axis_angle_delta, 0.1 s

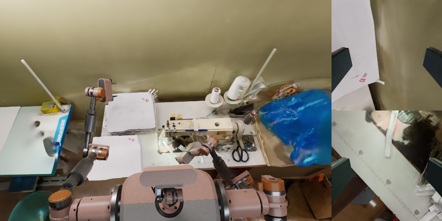R 338 -93 118, 30 32 -90, 73 -69 0, 77. L 774 332 233, 62 -26 -74, 76 1 64, 78. Camera -95 10 1301, 54 -2 -84, -5 -100 -1

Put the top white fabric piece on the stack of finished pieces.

done
